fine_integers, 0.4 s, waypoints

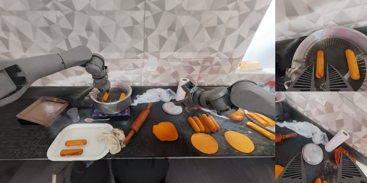R 629 -271 194, 82 -2 -57, 31 -82 47, 118. L 742 260 173, 56 13 -82, -5 -98 -19, 36. Base. Camera 51 26 620, 84 -1 -54, -1 -100 0
62862,-27072,19406,24407,7463,12665,11819,74242,26040,17302,-28375,1583,-8597,3552,0,0,0

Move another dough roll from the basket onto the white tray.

62867,-27076,19424,24413,7485,12674,11946,76776,27061,11931,-28446,1867,-8532,3730,-6,-1,6
